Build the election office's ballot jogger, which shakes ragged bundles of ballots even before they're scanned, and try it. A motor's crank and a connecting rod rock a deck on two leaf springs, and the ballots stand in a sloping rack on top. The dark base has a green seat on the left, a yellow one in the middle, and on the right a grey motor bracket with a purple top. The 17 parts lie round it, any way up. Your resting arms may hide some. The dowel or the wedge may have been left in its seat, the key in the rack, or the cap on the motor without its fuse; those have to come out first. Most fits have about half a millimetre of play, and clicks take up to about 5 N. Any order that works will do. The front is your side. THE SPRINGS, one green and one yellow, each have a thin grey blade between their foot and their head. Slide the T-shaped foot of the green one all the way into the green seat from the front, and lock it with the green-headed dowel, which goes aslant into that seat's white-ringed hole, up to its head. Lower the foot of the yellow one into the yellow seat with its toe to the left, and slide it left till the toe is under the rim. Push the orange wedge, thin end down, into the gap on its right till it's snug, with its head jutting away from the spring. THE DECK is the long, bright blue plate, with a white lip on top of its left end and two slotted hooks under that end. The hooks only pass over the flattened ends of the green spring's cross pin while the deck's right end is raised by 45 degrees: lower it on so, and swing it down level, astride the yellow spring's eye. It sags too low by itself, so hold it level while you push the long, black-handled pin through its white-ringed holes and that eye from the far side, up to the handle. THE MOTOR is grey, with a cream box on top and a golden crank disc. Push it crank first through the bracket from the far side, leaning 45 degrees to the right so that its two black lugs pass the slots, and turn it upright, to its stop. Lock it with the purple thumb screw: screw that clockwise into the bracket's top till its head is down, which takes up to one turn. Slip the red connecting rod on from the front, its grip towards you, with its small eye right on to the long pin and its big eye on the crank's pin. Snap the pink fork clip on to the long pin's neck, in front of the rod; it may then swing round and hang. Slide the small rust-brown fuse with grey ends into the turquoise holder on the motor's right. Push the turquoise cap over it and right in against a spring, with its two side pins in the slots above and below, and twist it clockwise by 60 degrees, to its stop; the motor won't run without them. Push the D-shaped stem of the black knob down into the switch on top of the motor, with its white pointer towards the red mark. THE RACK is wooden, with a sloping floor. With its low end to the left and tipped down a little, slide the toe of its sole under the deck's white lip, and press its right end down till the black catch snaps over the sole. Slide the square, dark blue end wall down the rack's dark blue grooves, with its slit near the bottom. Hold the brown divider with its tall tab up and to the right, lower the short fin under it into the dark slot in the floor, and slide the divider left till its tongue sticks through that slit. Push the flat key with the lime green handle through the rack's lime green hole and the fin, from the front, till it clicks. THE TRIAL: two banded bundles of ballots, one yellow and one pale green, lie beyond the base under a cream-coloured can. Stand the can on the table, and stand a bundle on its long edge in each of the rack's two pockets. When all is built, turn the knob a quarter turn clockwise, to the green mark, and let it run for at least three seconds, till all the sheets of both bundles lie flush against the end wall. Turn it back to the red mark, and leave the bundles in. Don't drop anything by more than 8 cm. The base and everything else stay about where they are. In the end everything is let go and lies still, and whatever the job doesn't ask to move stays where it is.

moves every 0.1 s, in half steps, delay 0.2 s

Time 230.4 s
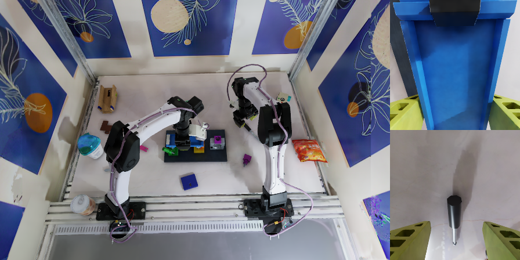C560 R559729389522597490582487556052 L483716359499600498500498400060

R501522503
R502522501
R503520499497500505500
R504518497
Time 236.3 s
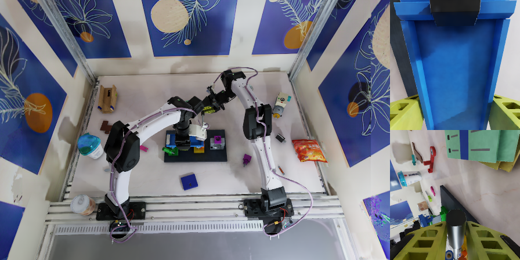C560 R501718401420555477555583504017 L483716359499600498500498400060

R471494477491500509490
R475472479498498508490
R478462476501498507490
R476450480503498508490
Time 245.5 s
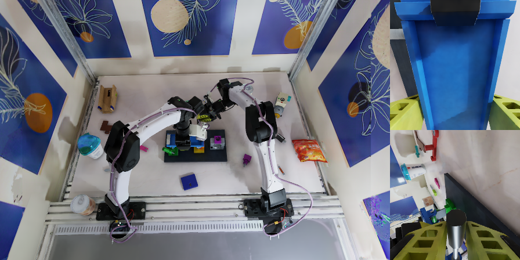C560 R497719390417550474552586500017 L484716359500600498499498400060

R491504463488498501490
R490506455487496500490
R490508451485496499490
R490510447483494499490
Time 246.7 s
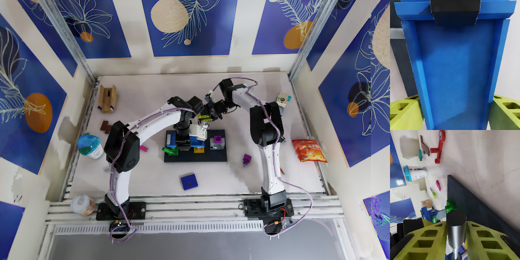C560 R498716389416551481550586506017 L484716359501600498499498400060

R485522433469490496490 L495502502
R485522433469490496490 L495502502
R485522433467490495490 L495502502
R485522433469490496490 L493502501
R485522433469490496490 L495502502
R485522433469490496490 L495502502
R485522433467490495490 L495502502
R485522433469490496490 L495502502
R485522433469490496490 L495502502
R485522433467490495490 L495502502
R500500500500500500490 L495502502
L495502502
L493502501
R497502496 L493502501
R497502492496498500490 L495502502
R497504488492496498490 L495502502
R496506480486496498490 L495502502
R494508475481494498490 L495502502
R491512472475492497490 L493502501
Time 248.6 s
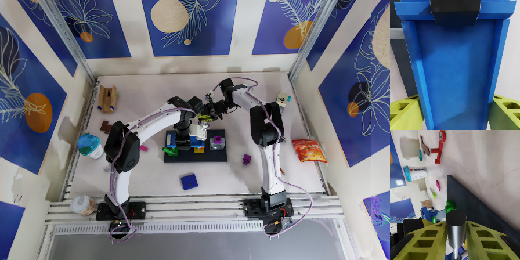C560 R498716389416551482551586506017 L484716359501600498499498400060

R489514468470490499490 L493502501
R487518467466492502490 L493502501
R486522464463494503490 L493502501
R487520463465494503490 L493502501
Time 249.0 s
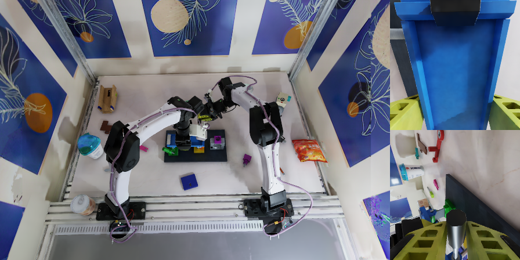C560 R498716389418554480553584508017 L484716359501600498499498400060

R485520462467494504490 L493502501
R486520460469494505490 L493502501
R487518458469494505490 L493502501
R486518460471494506490 L493502501
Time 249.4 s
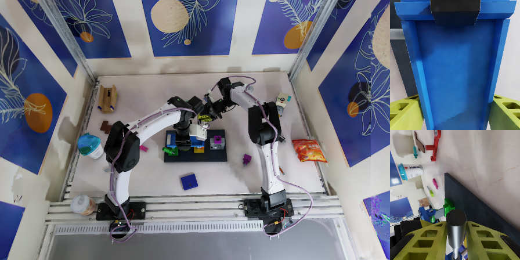C560 R497717389419554478554584506017 L484716359501600498499498400060

R486518460471494506490 L493502501
R486518460471494506490 L493502501
R486518460471494506490 L493502501
R488518461471496504490 L493502501
R488518461471496504490 L493502501
R488518461470496503490 L493502501
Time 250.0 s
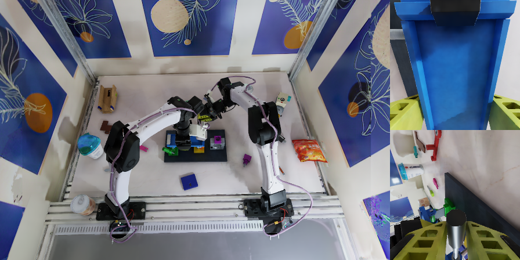C560 R497717389418554478554584506017 L484716359501600498499498400060

R488518461470496503490 L493502501
R488518461470496503490 L493502501
R488518461471496504490 L493502501
R488518461471496504490 L493502501
R488518461470496503490 L493502501
R488518461470496503490 L493502501
R500500500500500500490 L493502501
L493502501
L493502501
L493502501
R499502497495500502490 L493502501
R500502496490500502490 L493502501
R499506497487500505490 L493502501
R499510502481500507490 L493502501
R497512505481500507490 L493502501
R497514507483500507490 L493502501
R497508507489500508490 L493502501
R498506508492500507490 L496502500
R498506508494502508490 L496502500
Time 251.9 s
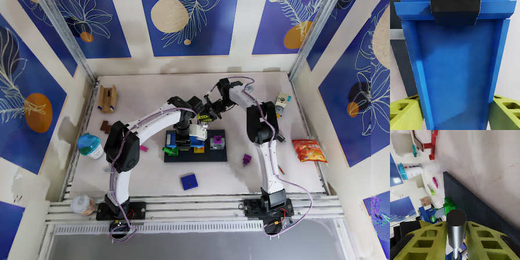C560 R497718389419553475554584501017 L484716359501600498499498400060

R498504508494502508490 L496502500
R498504508496502509490 L496502500
R498504508496502509490 L495502502
R499504506497502507490 L496502500
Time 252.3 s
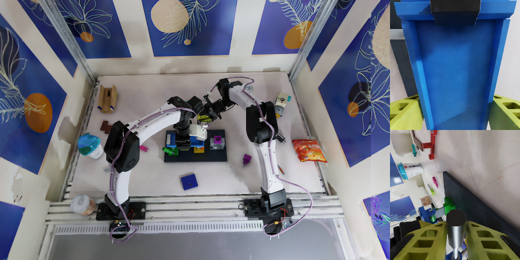C560 R497718388419553474554584501017 L484716359501600498499498400060

R499502506497502505490 L496502500
R499500506 L496502500
R499500506 L496502500
R499498506 L496502500
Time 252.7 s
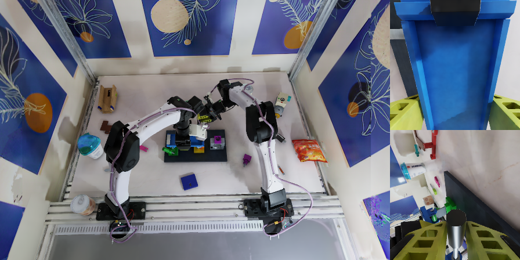C560 R497719388417550473552585498017 L484716359501600498499498400060

R499498506 L496502500
R499498506 L496502500
R499498506 L496502500
R499498506 L496502500
R500498504 L496502500
R500498504
R500498504
R496498500502498501490
R494498495
R493498488498498499490
R493498483496498500490
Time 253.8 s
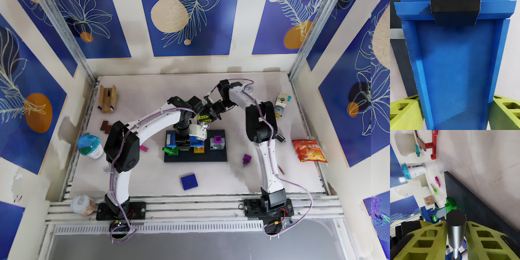C560 R497719389417549473551586498017 L484716359501600498500498400060

R493500477494496499490
R492500470492496498490
R492500465490496498490
R490500460488496497490
R490500455488494497490
R490500451490494498490
R489498448488494497490
R491498445489494495490
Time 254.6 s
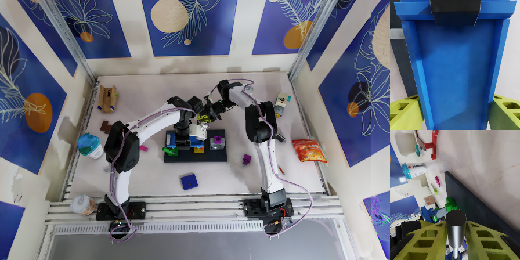C560 R497719389417548473551586498017 L484716359500600498500498400060

R490498447490492493490
R490496447491492491490
R490498447491492491490
R488498446491492491490
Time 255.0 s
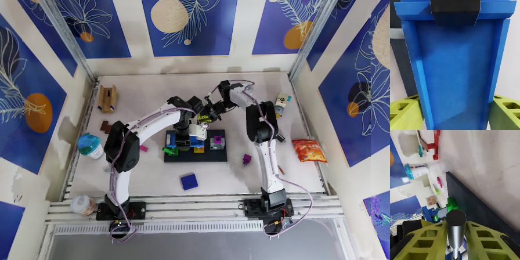C560 R497719389416547474549587497017 L484716359500600498500498400060

R488498446491492491490
R488498446488492492490
R490500447488490492490
R488500446488490492490
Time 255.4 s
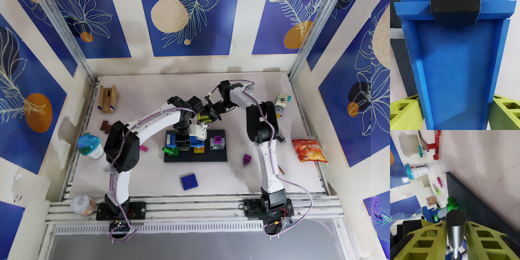C560 R497719389415547474549587498017 L484716359500600497500497400060

R490498447489492490490
R490498447488492492490
R490500447488492492490
R490500447486492491490
R490502447486492491490
R490502447485492490490
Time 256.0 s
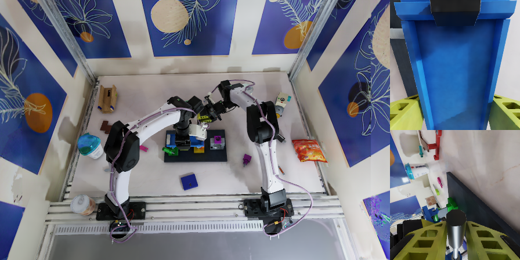C560 R497719389415547475549587499017 L484716359500600497500497400060

R500500500500500500490
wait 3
R496500500500498496490
R492500503500496491490
R492500503499496493490
R495500502
hold
hold
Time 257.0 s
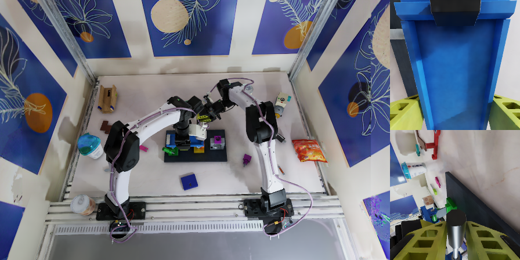C560 R496718389417550474551586501017 L484716359500600497500497400060

hold
R498502499
R497500496
R498500490494500499490
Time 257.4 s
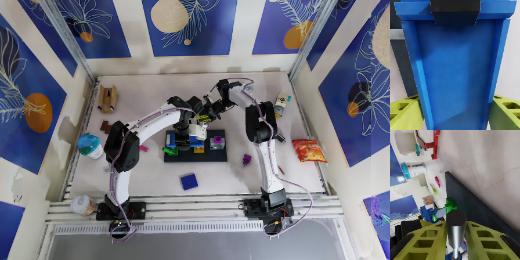C560 R496718389417550473552586500017 L484716359500600497500497400060

R496500485492498498490
R496502480489498499490
R495502473487498498490
R495502469486498498490
R495502464484498497490
R495504460483498499490
R495506455481498498490
R496506452481498498490
R497506450481498498490
R495504449484496497490
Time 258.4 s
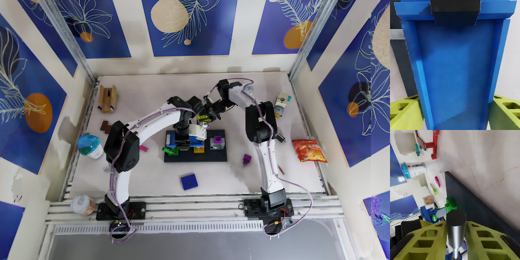C560 R496719389417549473551586499017 L484716359500600497500497400060

R495502451486496493490
R495500451487494494490
R495498451488494492490
R495498451488494492490
